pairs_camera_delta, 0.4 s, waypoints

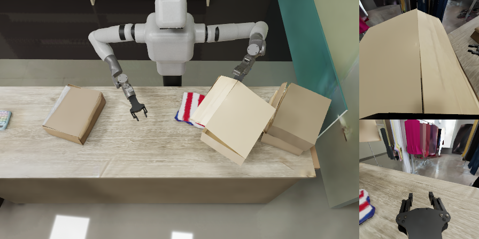R -215 -14 1620, 46 84 -29, -89 41 -22, 45. L 246 -114 1448, -47 87 17, -83 -50 25, 3. Camera 1573, 0 -46 -89

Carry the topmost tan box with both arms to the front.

R: position x=+0 y=+0 z=+0 grip=+1 | L: position x=-32 y=+10 z=-7 rotation rx=-0.5 ry=+1.3 rz=+2.1 grip=-3
